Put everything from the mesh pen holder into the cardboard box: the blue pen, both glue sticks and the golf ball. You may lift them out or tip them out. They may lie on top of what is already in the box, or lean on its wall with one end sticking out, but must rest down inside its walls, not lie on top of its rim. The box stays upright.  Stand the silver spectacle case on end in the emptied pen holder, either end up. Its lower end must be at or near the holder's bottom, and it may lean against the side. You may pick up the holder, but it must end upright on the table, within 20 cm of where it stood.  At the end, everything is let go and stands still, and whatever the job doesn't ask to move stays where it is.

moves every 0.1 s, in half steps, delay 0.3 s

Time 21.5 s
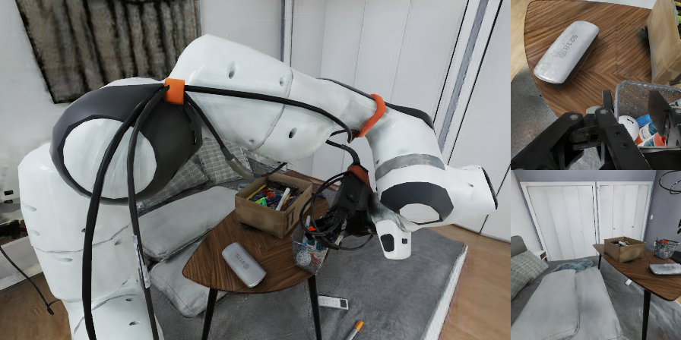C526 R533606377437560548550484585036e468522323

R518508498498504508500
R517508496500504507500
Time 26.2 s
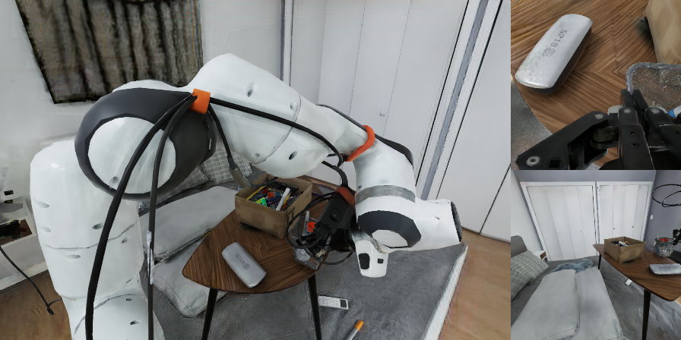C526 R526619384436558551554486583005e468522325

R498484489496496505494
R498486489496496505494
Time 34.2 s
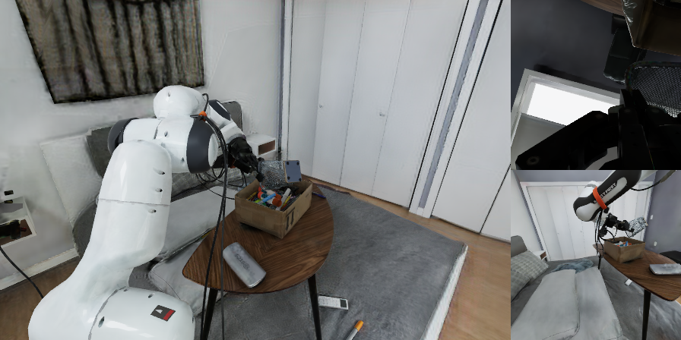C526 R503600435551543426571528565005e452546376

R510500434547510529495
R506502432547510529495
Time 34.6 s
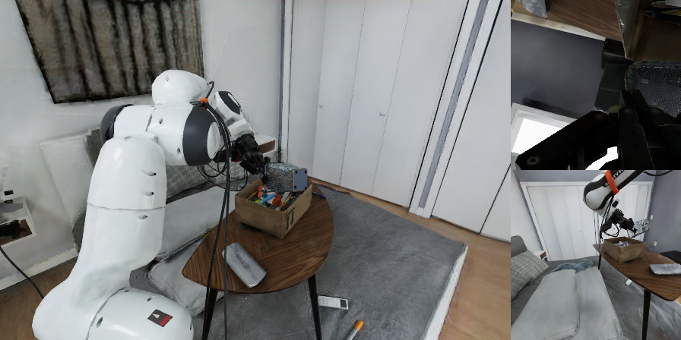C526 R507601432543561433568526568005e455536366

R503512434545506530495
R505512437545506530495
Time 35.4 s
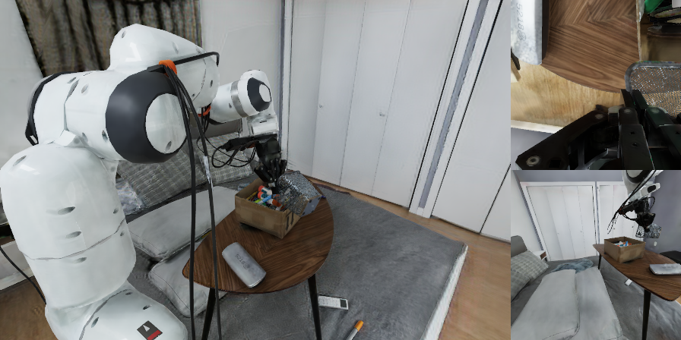C526 R514603416514594470567513573005e451519331

R501514464548506531495
R503514467548508531495
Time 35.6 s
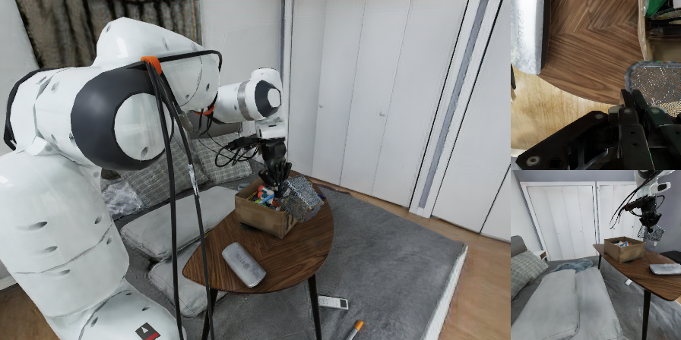C526 R515604412507598481567510574005e449518325

R502514470548508531495
R502514473546508532495
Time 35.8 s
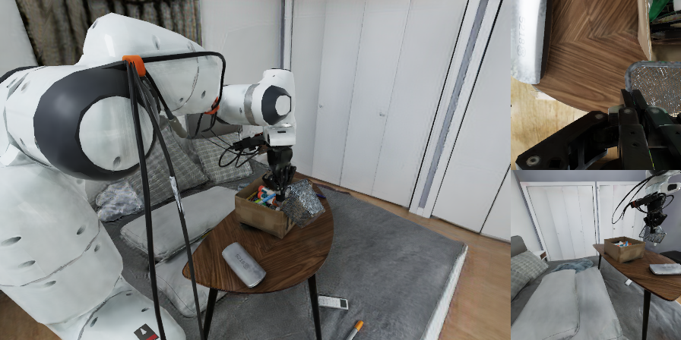C526 R516605409499600492567507574005e448517319

R504514476546508532495
R503516479546508532495
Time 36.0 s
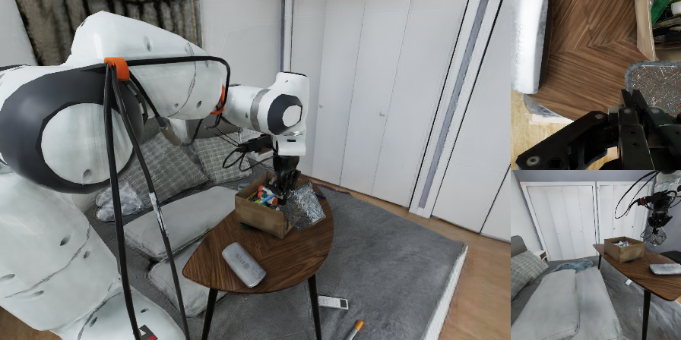C526 R517606407493600501567504574005e447517316

R505516482548508531495
R506516484548508531495
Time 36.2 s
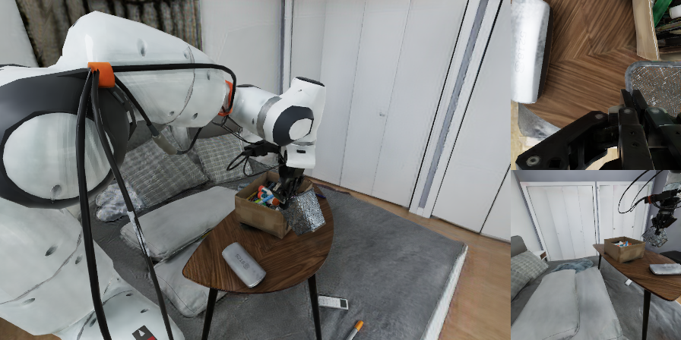C526 R517607404483597515568501573005e446517311

R506514484547508529495
R509512485545508530495
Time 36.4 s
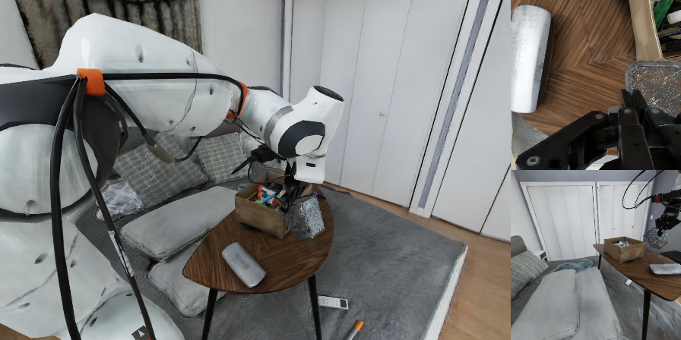C526 R518609402476593526569498572005e446517309

R509510485545508530495
R510510486546506532495
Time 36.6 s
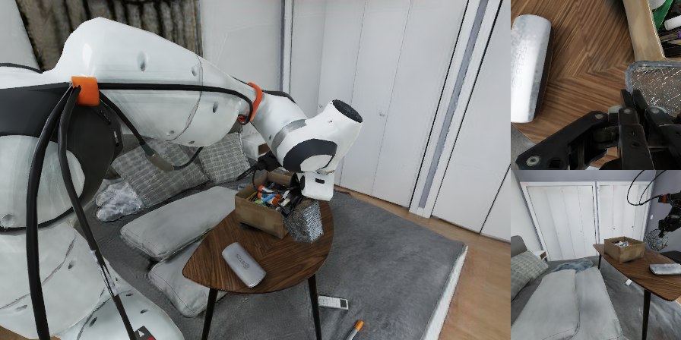C526 R519611400469588537570495571005e447517307

R509512485546504535495
R509522492535504530495
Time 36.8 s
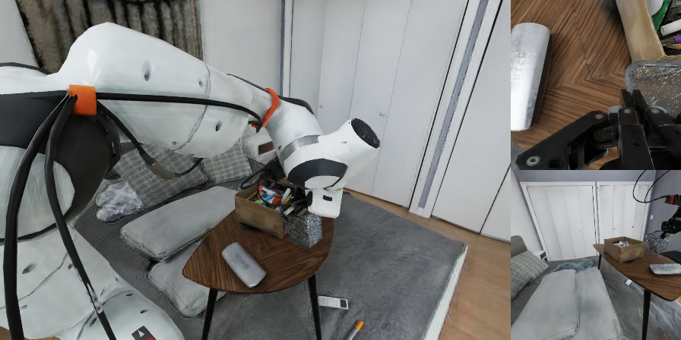C526 R519612399466582545572492569005e448518306

R510530501527502523495
R505532508516502518495
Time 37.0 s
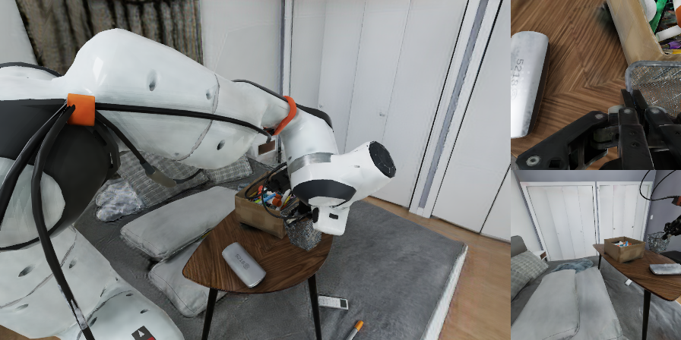C526 R520613397461574555573488567005e449518306

R503526512512500516495
R503518512509500513495
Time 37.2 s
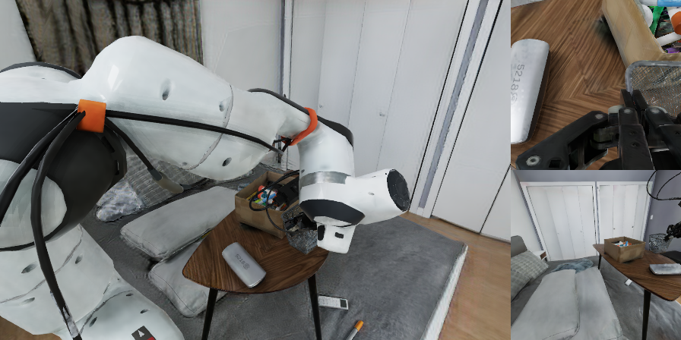C526 R520616395457564564575486564005e452518308

R505512511506500510495
R506510510505500508495
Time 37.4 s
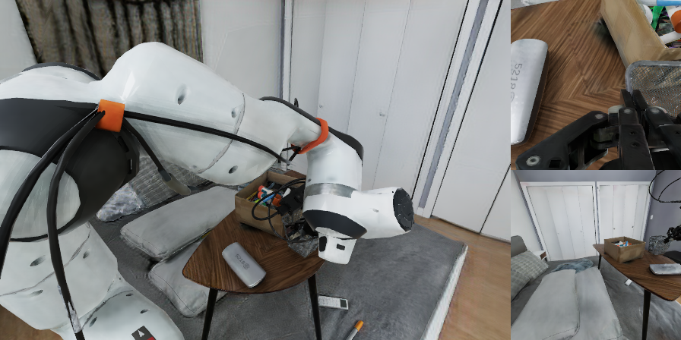C526 R520619395456561565576486564005e454518310

R506510510504500507495
R505508508503500508495
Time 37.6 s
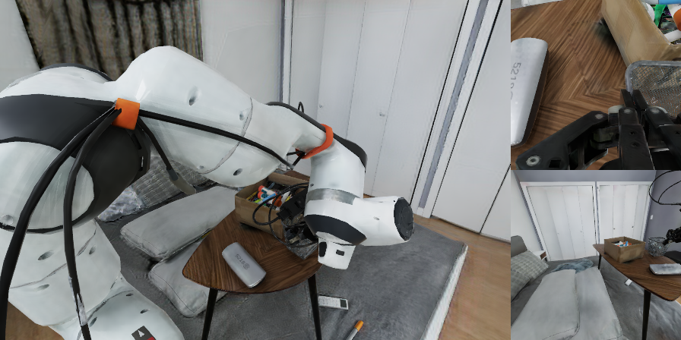C526 R520620395455560566576486564005e455518312

R505506508503500508495
R505502508503502508495
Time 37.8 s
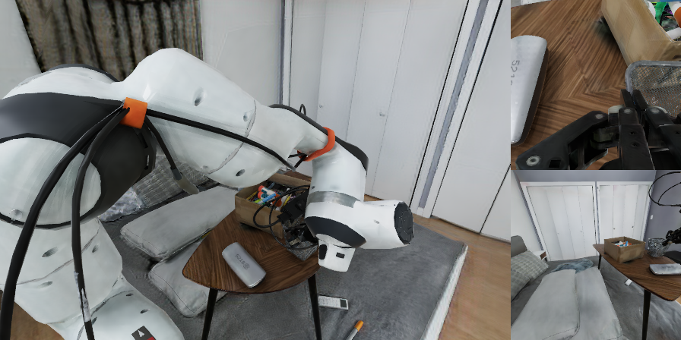C526 R520621395455560566576486564005e456518312

R505498508503502508527
R505496508503502508527
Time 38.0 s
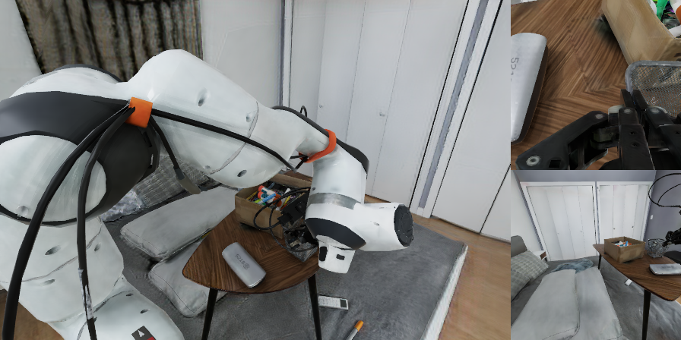C526 R520622395455560566575486564005e456518313

R505498508503502508525
R504498510503500508515
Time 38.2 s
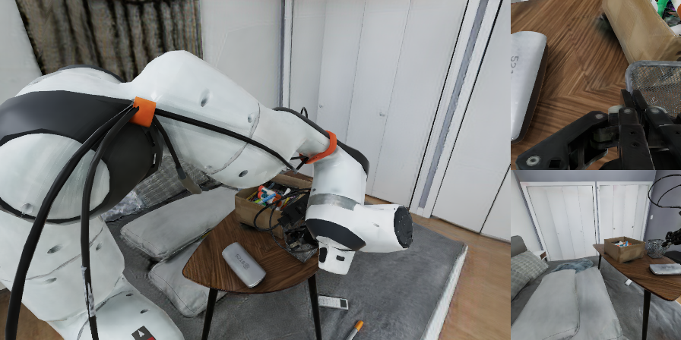C526 R520623395455560566575486564007e457518314

R503498508503500508505
R504498507502500506500
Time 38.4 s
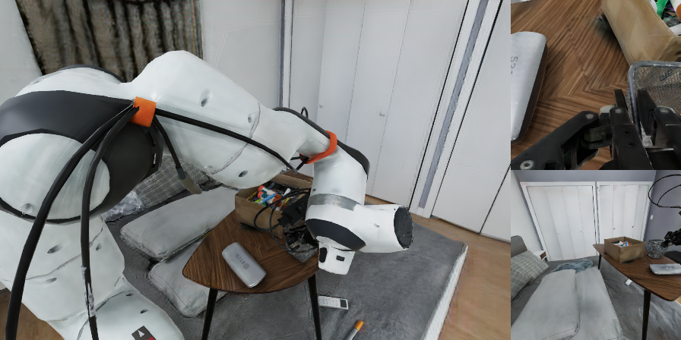C526 R520623395455560566576486564026e457518314

R508498505
R508498505
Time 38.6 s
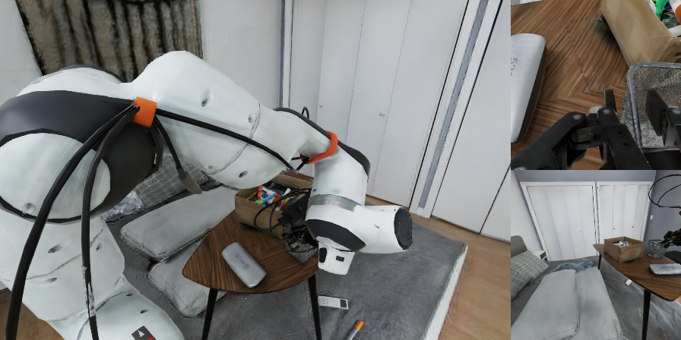C526 R520623396454558567576487564032e457518314

R507498503
hold
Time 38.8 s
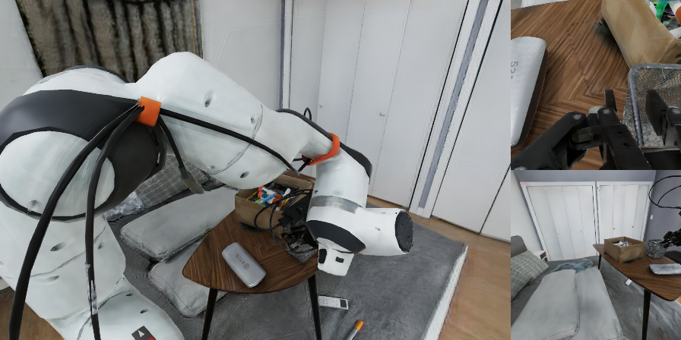C526 R520623396453557567576487563032e458518315

hold
hold
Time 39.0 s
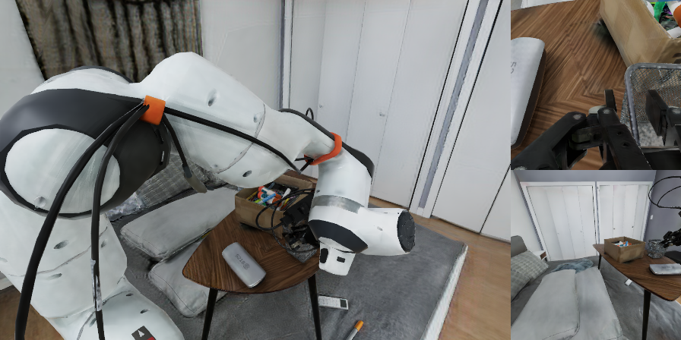C526 R521623396453557567576488563032e458519316

hold
R506484487
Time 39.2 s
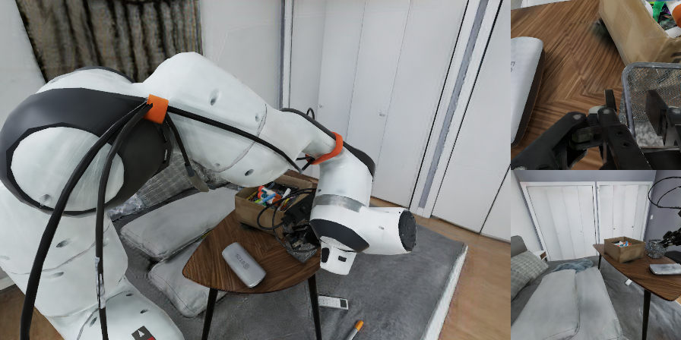C526 R521623396453557567576488564032e459519316

R513468475
R513448456498502501509
R508432438496502500509
R475438431491504501520
